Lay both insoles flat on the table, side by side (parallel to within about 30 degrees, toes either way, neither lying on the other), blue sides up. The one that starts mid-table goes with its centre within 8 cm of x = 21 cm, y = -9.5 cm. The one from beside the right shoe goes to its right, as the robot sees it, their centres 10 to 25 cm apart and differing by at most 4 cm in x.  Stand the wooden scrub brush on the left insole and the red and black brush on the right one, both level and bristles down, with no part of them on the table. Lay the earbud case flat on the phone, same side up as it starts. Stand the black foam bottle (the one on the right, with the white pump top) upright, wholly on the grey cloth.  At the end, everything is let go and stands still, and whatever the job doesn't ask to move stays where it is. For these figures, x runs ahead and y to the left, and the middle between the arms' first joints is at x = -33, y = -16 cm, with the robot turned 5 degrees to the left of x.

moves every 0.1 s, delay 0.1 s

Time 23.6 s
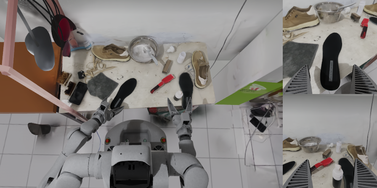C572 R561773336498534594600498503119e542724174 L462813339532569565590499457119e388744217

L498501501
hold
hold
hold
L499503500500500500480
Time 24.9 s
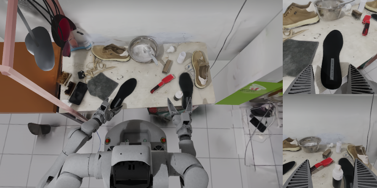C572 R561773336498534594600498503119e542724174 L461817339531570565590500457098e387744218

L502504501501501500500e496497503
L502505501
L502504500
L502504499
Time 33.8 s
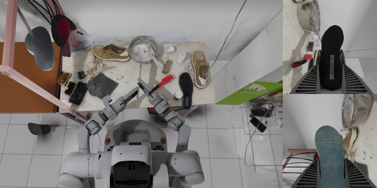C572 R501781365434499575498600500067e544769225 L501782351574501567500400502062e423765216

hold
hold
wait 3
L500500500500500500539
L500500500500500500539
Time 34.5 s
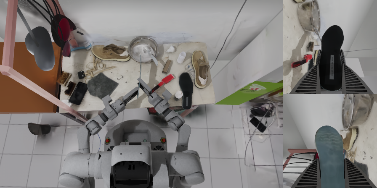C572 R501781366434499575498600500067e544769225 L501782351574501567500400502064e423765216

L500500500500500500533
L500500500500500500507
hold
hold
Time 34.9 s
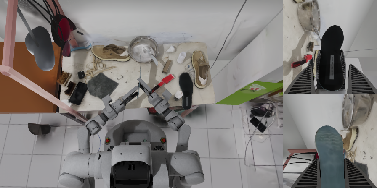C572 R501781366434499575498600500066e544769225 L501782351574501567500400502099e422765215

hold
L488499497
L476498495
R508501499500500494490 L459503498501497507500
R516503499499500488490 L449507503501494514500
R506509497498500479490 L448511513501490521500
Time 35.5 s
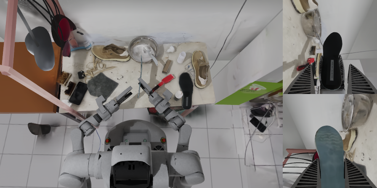C572 R503782366435503576504600500066e545769225 L489783351571505570506400502099e418763213

R489515495498499473490 L449515521502487525500
R480517496498500471490 L449516525502487526500
R479518498498501471490 L449515526502487526500
R479516499498501471490 L448515527501487527500
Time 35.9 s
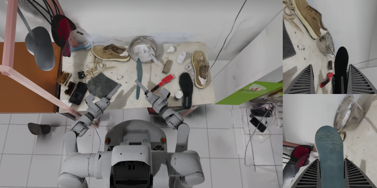C572 R499790365441530575541591497066e544768222 L467790359553527580540408504099e416760209

R480515499498500471490 L448514527500487526500
R480514501498500471490 L449512527498488526500
R479514502498500470490 L448511528497488527500
R478514501498500470490 L448511529496489527500
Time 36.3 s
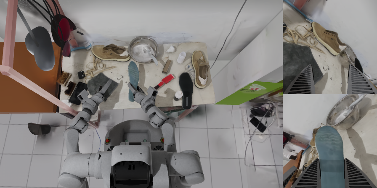C572 R491798364460554574576565493066e537768224 L445799369524545586570430517099e416762212

R478515502498500471490 L449510530495489526500
R477518502498499470490e461490519 L449510530493490526500
R476519502498499470490e455485519 L450512529491490525500
R477533499497499476490 L450511529490490525500
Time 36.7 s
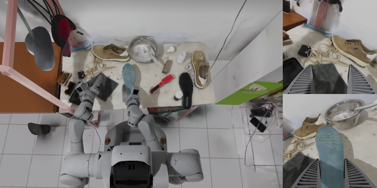C572 R483806364488567573596526492066e527766231 L423805379491558581586463535099e414766227

R486546500497500480490 L452510529491490525500
R496543501498501488490e487493504 L461507525493493520500
R496531500499500495490e489493497 L470505519495495514500e517506535
R497518498 L484501511497497508500e518506518
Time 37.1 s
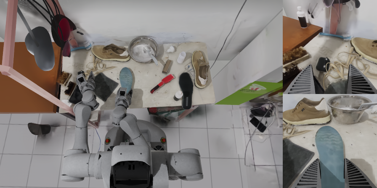C572 R479820365504570571600502492066e519763235 L404810387463560571587496549099e414769246

R498509496 L503502504
R499503498 L502499501
R499503498
R499503498
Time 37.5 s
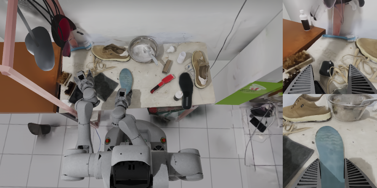C572 R478823364505570571600502492066e517762234 L402811389460560569586500551099e418770250

R500502498
R500502499
hold
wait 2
R500500500500500500532 L500500501500500500496
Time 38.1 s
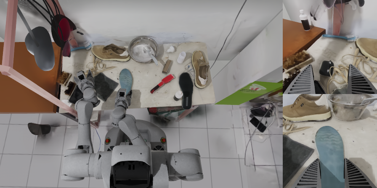C572 R478824364505570571600502492066e517762234 L402811389460560569586500551099e418770251

R500500500500500500532
R500500500500500500529
R500500500500500500506
hold
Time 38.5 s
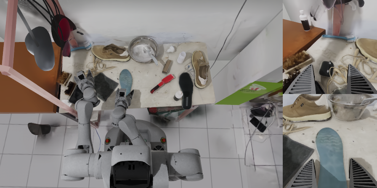C572 R478824364505570571600502492095e517762234 L402810389460560569586500551095e418770251

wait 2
R502487498501499500500 L496504504498497498500
R504474497 L491507508496493497500
R523471485502497500500e507498474 L486509514494489495500e534502540
R540474473503496500500e521500458 L485512518492486493500e541498551
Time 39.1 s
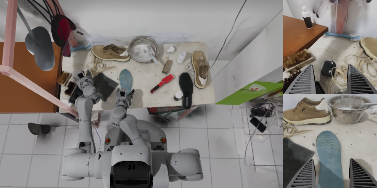C572 R480817363503569572600502493095e519762231 L398813390456564563583501556095e422770257

R552483462503496499500 L494511519493488492500
R555485461503495499500 L496505518495491494500
R557485462504495499500 L496501510498495497500
R555485462504495500500e552487448 L499499505e517498509
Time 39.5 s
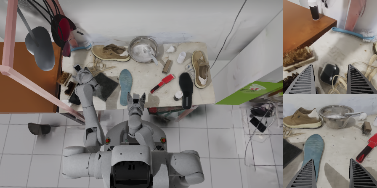C572 R501808352500565576600503498095e533762214 L394817395453573550573500568095e432768273

R555484466504494500500e552480450 Le518500503
R557483469503494500500 L505500502
R556481475503494500500 L502499501
R555481479504494500500 L498499500
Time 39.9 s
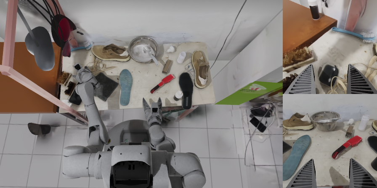C572 R526801342495560580600502505095e554755197 L394818396453573550573500569095e436768275

R555481485504494500500
R554482488503494501500 Le510500502
R555482493503495501500 Le511499502
R556482496503495501500 L505500501
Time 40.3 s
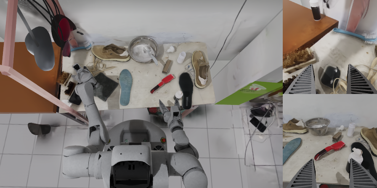C572 R551793339489555583599501513095e568743186 L393817396452573550572500569095e437768275

R551502497503495501500
R546520498504495502500
R528531499503497501500
R511533500
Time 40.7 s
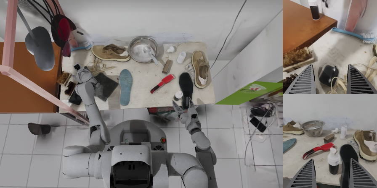C572 R570795338483551585598501519095e572738183 L394817396453573550573500569095e438768275

R498519501
R499504502
R498498503
R498499502
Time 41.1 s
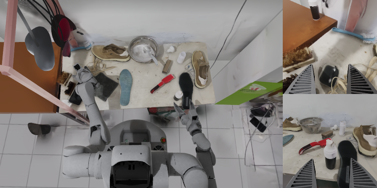C572 R572802338482550585598501520095e572738184 L394817396453573550573500569095e439768275

R498499502
R498499502
R498499501
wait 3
L500502501
L499504501
L498505501
L497503501
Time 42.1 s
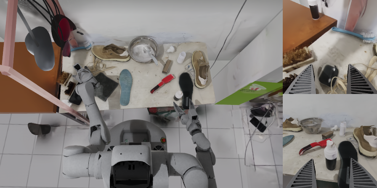C572 R572801338482550585598501520095e572738184 L394818396453573550573500568095e439768275

L497504501
L497505501
L497506501
L498504500
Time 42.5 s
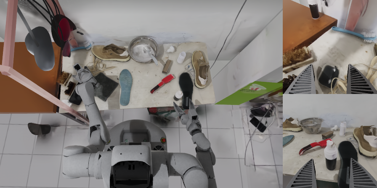C572 R572801338482550585598501520095e572738184 L393819397453573550573500569095e438768275

L498504500
L498506501e503500501
L498507501e503500501
L501504501
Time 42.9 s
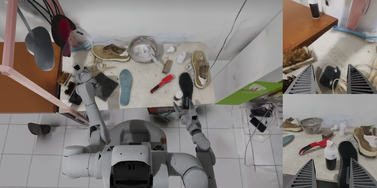C572 R572801338482550585598501520095e572738184 L392821397453573550573500569095e438768275

L499503502
L498504502
L497505502
L498504501
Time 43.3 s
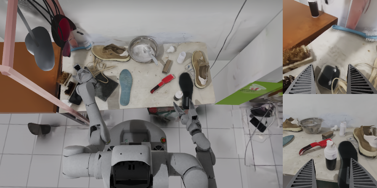C572 R572801338482550585598501520095e572738184 L392823397453573550573500569095e438768275

L498504501
L498505501
L497506501
L498504501
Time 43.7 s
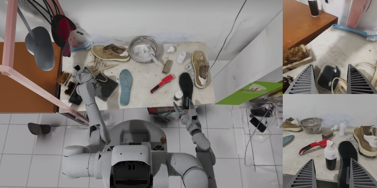C572 R572801338482550585598501520095e572738184 L392824398453573550573500569095e438768275

L498502500
hold
hold
hold
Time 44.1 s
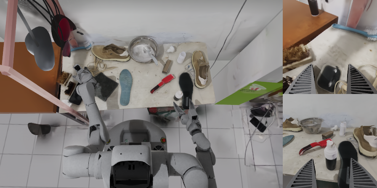C572 R572801338482550585598501520095e572738184 L392825398453573550573500569095e437768275

hold
hold
hold
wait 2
L501500500500500500460
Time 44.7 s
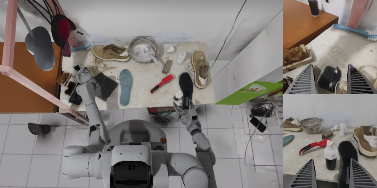C572 R572801338482550585598501520095e572738184 L391825398453573550573500569095e437768275

L501500500500500500460
L501500500500500500460
L501500500500500500460
L501500500500500500460
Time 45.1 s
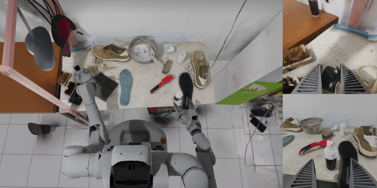C572 R572801338482550585598501520095e572739184 L391825398453573550573500569052e437768275

L501500500500500500460
R498505507 L493495496500500500460
R497511514 L484491492
R500515520 L493476485501500501490
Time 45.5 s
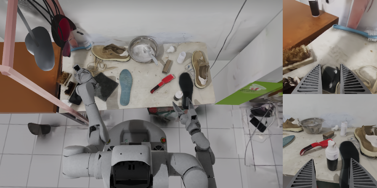C572 R570803339481550585598502521095e573740185 L390824397453573550573500569050e438768274

R501516522 L509463481502500502490
R500516523 L516468466502500502490
R500516523 L513478452502499501490
R501515522 L505488441501499501490
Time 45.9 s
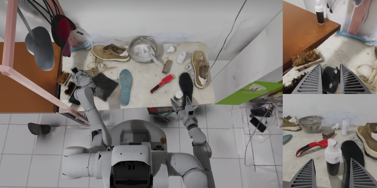C572 R568809347481550585598502521095e574747192 L391811387450570552572500569050e442770267

R501514521 L501493438
R502508513 L499511450500500501490
R504502506 L500525463
R504501501 L498529480
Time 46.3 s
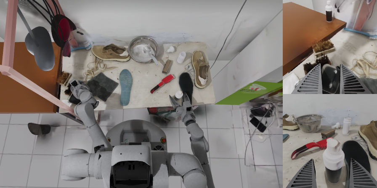C572 R567813353481549585598502521095e574752198 L393811367449568552572500570050e445773249

R504502501 L497525492
R504502501 L499514499
R504502501 L499504499
R503501500
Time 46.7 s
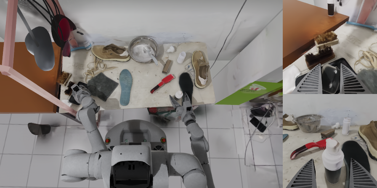C572 R568813353481549585598502520095e574752198 L392819364449569552571500570050e444773241

hold
hold
hold
R501500500500500500460 L499499501501500500531
R501500500500500500460 L499499501501500500531
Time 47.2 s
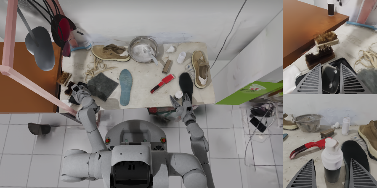C572 R568813353482550585598501520087e574752198 L392819364449568552572500570051e444773241

R500500500500500500460 L499499500500500500528
R499500500500500500460 L500500500500500500505
R499500500500500500460
R500500500500500500460
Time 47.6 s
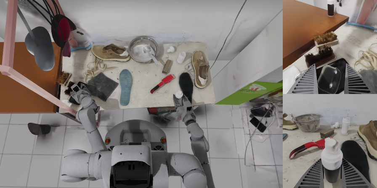C572 R568813353482550585598501520048e575752198 L392819364449568552572500570079e443773240

R500500500500500500460
hold
hold
R497488500 L501487500501501501500
R495476500500499500490 L502474501501502501500
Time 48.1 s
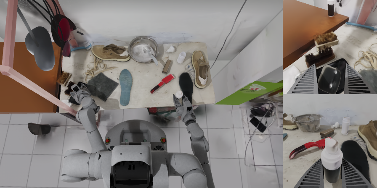C572 R568813353482550585598501520048e575752198 L392818364449568553572500570079e443773240

R472477498500496501490 L512460505505511503500
R451487495500495501490 L521452511509519506500
R438494494500494501490 L519461507508520507500
R438496495500494500490 L515472503506516506500
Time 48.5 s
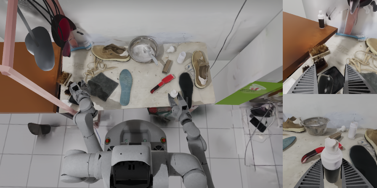C572 R556806352478550584597502525048e574752197 L397802368455560566582498557079e437772235

R438496496500494500490 L507486500503509503500
R438495498501495500490 L502496500501503501500e484497494
R438495500501495500490 Le490498499
R438494502501494500490
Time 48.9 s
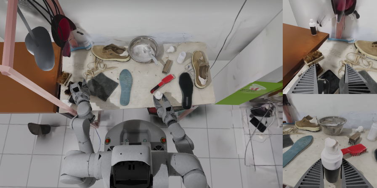C572 R530807349472551581595502532048e572754198 L400797368461556573588499547079e428771229

R440493506502494500490
R439494508502494500490
R440496512501495500490e478522527
R441495515501495500490e473522530
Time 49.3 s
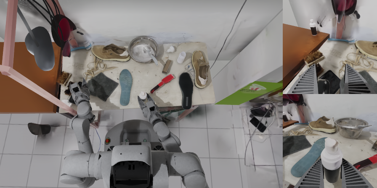C572 R504806349465550579592501540048e567760205 L400797368461555573588500547079e427771229

R441494518501495501490
R441495520501495501490
R441495523501495501490 Le494499500
R441494525501495500490 Le493499500
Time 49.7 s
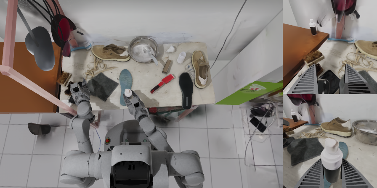C572 R480806354458550576588502547048e556767218 L400797368461556573588499547079e427771229

R441493527501495500490 L498499500
R441493528501495501490
R441493528501495501490
R440494527501495501490
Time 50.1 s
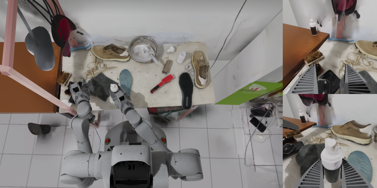C572 R457806362453550572584502554048e543771233 L400797368461556573588500547079e426770229

R444496525501495501490
R447497524501495501490
R467506515501497501490
R484513506
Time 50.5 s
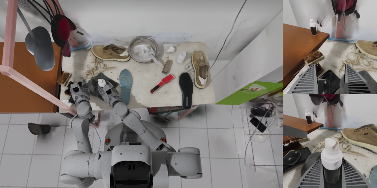C572 R437808370449551570581501559048e532770246 L400797368461556573588500547079e426770229

R494511500
R496503498
R496498498
R496498498
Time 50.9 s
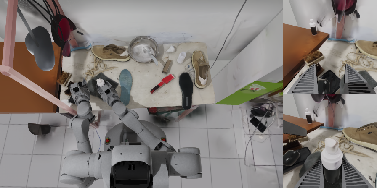C572 R436811372449550570581501559048e531770248 L400797368461556573588500547079e426770229

R496498498
R496498498
R497499499
R498499499
hold
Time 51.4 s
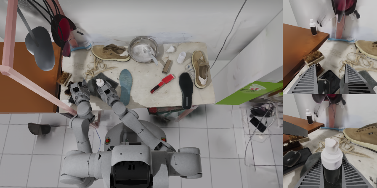C572 R435810371448550570581501559048e531770248 L400797368461556573588499547079e426770229

hold
hold
R500500499500500500540
R500500499500500500540
R500500500500500500540
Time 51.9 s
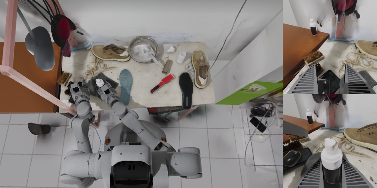C572 R435810371448550569580501559064e531770247 L400797368461556573588499547079e426770229

R500501500500500500515
R500501500500500500506
hold
hold
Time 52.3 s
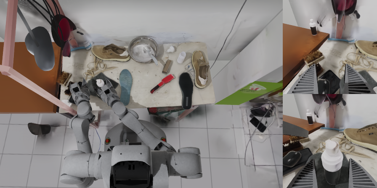C572 R435810371448549570580501559091e532770247 L400797368461556573588499547079e426770229

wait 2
R502489497
R504477495
R517473478
R529476462500502500500
